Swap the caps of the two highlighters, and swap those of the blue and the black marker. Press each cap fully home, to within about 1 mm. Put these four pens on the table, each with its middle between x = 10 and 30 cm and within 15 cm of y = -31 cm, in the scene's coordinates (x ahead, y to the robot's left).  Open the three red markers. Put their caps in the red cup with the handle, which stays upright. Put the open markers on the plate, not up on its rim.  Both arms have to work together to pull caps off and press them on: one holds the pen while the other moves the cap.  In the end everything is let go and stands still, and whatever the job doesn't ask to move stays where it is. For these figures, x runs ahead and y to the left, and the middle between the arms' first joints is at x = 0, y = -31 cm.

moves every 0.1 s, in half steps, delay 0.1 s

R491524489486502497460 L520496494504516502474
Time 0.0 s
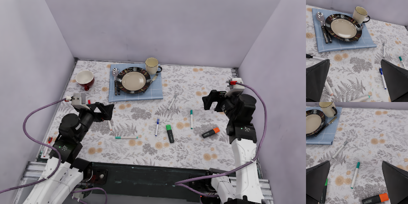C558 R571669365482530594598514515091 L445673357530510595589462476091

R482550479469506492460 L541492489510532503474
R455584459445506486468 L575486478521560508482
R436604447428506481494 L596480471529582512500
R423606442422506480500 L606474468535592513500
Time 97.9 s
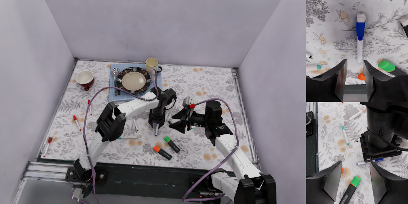C558 R521687342405519526529512595048 L506728353499600502599501485029

R497462492515488511500 L503504486494506500500
R502468494513492507500 L503504488494506500500
R502474494511494507500 L503502486494506500500
R502476496510494505500 L503502488494506500500
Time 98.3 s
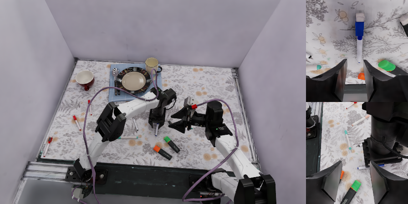C558 R521685342404516525527511596048 L506728352499600501599501484029

R502480496510496505500 L501502490
R500488496506496502500 L500502494
R500494498
L500496502
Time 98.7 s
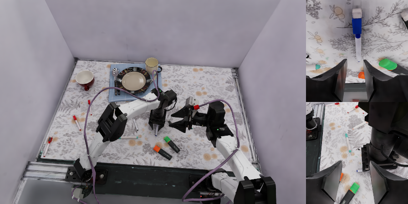C558 R521682341403513523524507597048 L506729350498600499598501482029

L500496504
L500496504
L500496504
hold
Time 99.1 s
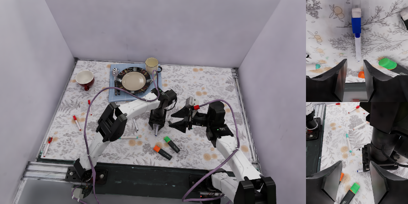C558 R521682341403513523524507597048 L506728351499600499598501482029

hold
hold
hold
R500498504
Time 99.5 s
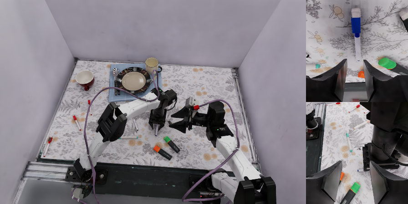C558 R521683341403513522524508597048 L506728351499600499598501482029

R500496504
R500496504
R500496504
hold
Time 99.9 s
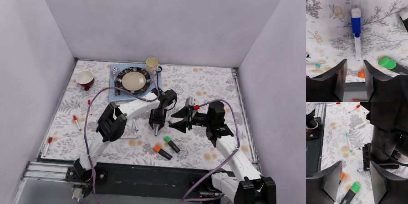C558 R521682341403513522524508597048 L506728351499600499598501482029

L506520502500492500500
L510540501500486500500
L510548503500486500500
L506552502500488500500
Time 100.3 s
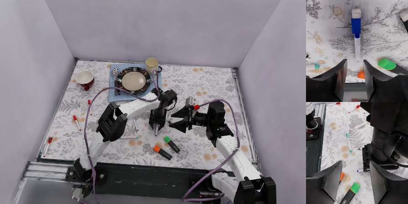C558 R521682341404513523524508597048 L507731351499600499599501485029

L502542500500492500500
L500530498
L502522500
L500520500
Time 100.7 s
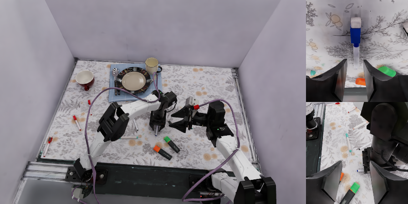C558 R521682341404513523524508597048 L507733351499600499599501486029

L500518498
L500516498
L498514498
L500508500
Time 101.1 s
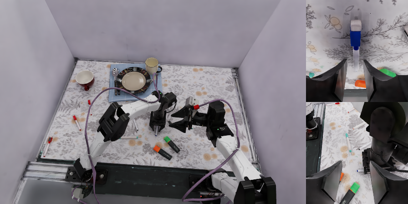C558 R521682341404514523524508597048 L507735351499600499599501487029

L500506500
L500504498
L500504500
L500504500
L500504500
L500504500
L500504500
L500504500
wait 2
L500504500500500502471
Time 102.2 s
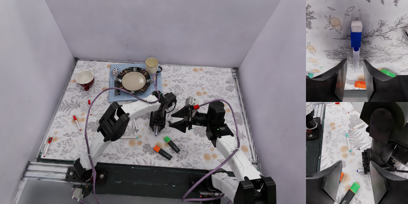C558 R521682341404514523524508597048 L507735351499600499599501488029

L500504500500500502471
L496504498500502502482
L490504499500502504492
L490504499498502506492
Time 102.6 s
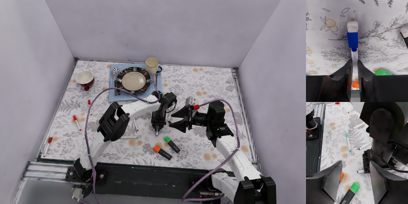C558 R521682341404514523524508597048 L508735351501600499599499488008

L490504499498502506492
L492476499500502504492
L492450501
L509428511522522478492
L532404528542542451492
L536392523555556432492
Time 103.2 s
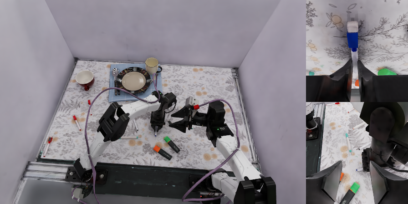C558 R521682341404514523524508597048 L504733349503600502598497480008

L546372527564562417492
L554372524566564413492
L556380522566564413492
L555386516564566413492
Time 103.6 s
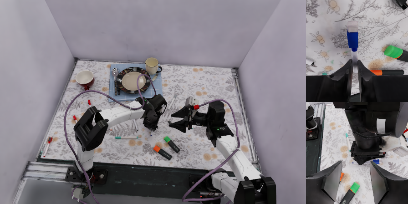C558 R521682341404514523524508597048 L503724347535592519585478452008

L553384514564566413492
L549374514565566411492
L547366512567566409492
L544360505569568406492
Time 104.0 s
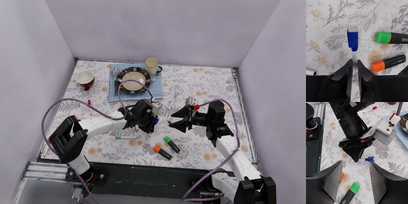C558 R521682341404514523524508597048 L502719345566572522561467428008

L540358497571568406492
L535354491571570408492
L529350486573570408492
L521352484578568412492
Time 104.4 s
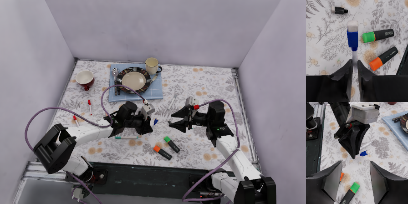C558 R521682341404514523524508597048 L502712343590542515530467410008

L511360483580566414492
R488494501504496506500 L507378481571556426492
R474488504509492509500 L505396484559548437492
R446488500513484515500 L505416484547538454492
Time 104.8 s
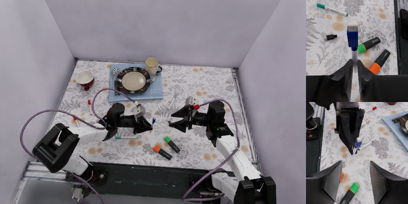C558 R520681343403511523523506597048 L502705342599514502505481402008

R423492494514476521500 L503428486537530465492
R415506488507476517500 L503434490530522474492
R419512492503482516500 L501442492525516480492
R431502495505490512500 L501452492519512485492
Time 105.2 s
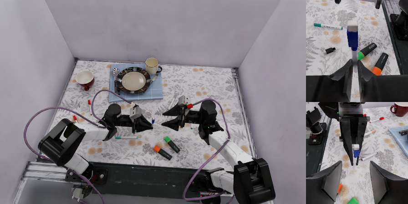C558 R507683342401504510510505599048 L502702341600506496496489401008

R440498497505496508500 L500458494517510487492
R454496498504500506500 L500460496515508489492
R464492499 L500462496513508489492
R476490502 L500466498511506491492
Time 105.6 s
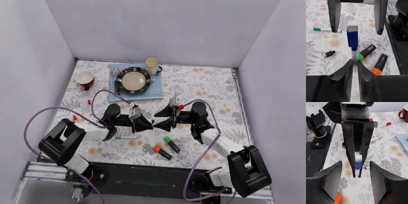C558 R501684341400502507507505600048 L502700341600504494494492401008

R482490503 L500470500512504493492
R488490501 L502476500508502495492
R490492501 L502480502506500496492
R490492499 L502486504
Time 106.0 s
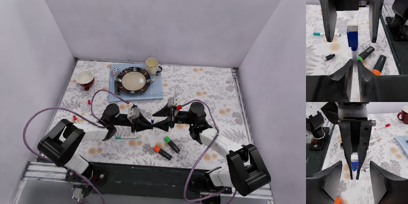C558 R500684342400502509509504600048 L502697340600501492492495400008

R492492499 L502492506
R492492499 L502496506
R492494499 L502496506
R496496500 L502498504
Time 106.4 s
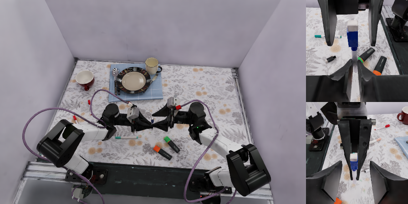C558 R499683342400501509509504600048 L502696341600501492492496400008

hold
hold
hold
hold
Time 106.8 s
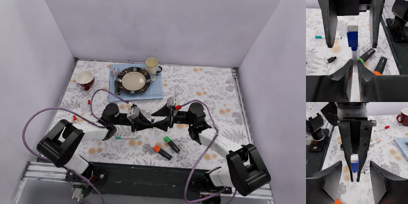C558 R499683342400501509509503600048 L502696341600501492492496400008

hold
R500500498498498498479
R502500496498498498479
R502500496498498498460
R502504494498498498472
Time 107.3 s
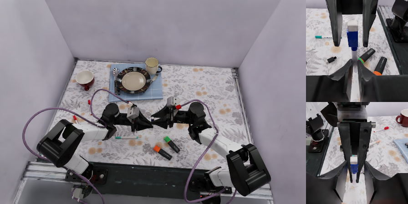C558 R499682342400500509509503600014 L502696341600501492492496400008

R502506494498498498482
R504506494498500498490
R502506494498500498490
R502506494498500498490
R502486498506500502490 L498520494492502507492
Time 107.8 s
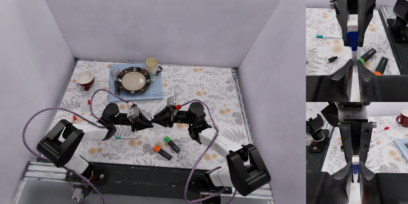C558 R499682342400501509509503600011 L502696341600501493493496400008

R500464502517500507490 L495540490485502511492
R498448506523500510490 L493554486477502516492
R499430510531500514490 L493568485471502520492
R497418512537500515490 L491578483468502523492
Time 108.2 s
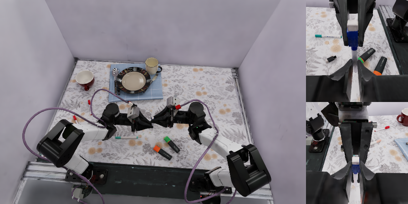C558 R499682342400501509509504600011 L502697341600502492493494400008

R497408514542502519490 L490586479466504525492
R495402514546502519490 L488588479464504525492
R499420508539502517490 L488570479471504520492
R519458507520504504490 L477526484492506507492
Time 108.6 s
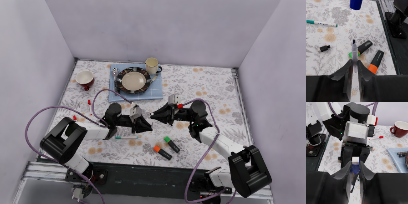C558 R498673343401494508509490599011 L501706340599510492494479402008

R537484505506508496490 L465492487510508495492
R552518502488514477490 L448462498525508484492
R562550499473520462490 L436442507537506479492
R564572499462526451490 L446448504535504481492
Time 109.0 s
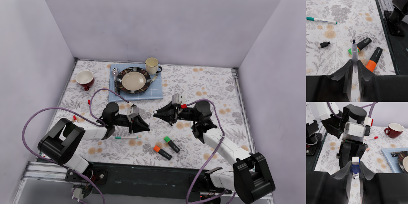C558 R505672343401503515515492599011 L494700343600504493493488401008

R566588501454534445490 L462464497527506486492
R573602508449542440490 L479490486515506493492
R577610510449546434490 L487504485508506497492
R579612512448548430490 L491510485
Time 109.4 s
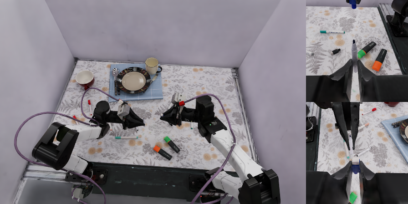C558 R513683344410533529532507594011 L492696343600500491491497400008

R581610510450546430490 L491510489
R577614508448546430490 L491512489
R574614502448544430490 L493512490
R566608499449544432490 L493510492
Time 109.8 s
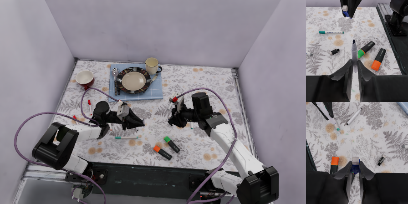C558 R522695345430564533552514584011 L491697342600501491491497400008

R566600499449544434490 L496504496
R562596499451546436490
R562594499451548436490
R554592500453546437490
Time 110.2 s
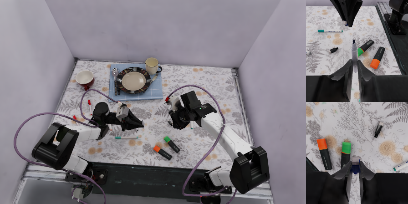C558 R531712345465591522573512567011 L491697342600500490490498400008

R546590502453546439490
R536584503460540447490
R526576504466534454490
R518568501477524468490
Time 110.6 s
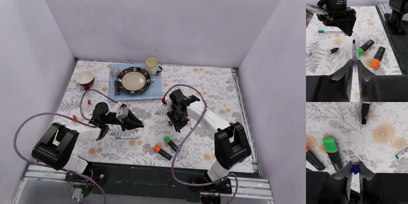C558 R535724346490599506585506553011 L491697342600500490490498400008

R512562503486518477490
R508552499493512486490
R506544500497508490490
R504534500500504494490
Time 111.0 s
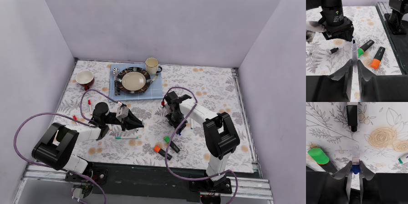C558 R536731346498600500588501548011 L491697342600500490490498400008

R504530498
R506526494
R506524494
R506522494
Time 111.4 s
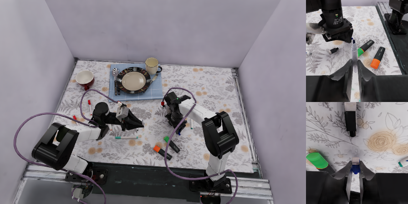C558 R536732347499600501588501548011 L491697342600500490490498400008

R504520494
R506520494498504496490
R504518494
R502510496
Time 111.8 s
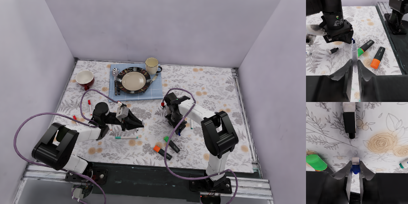C558 R536734346500600500588500547011 L491697342600500490490498400008

hold
hold
hold
hold
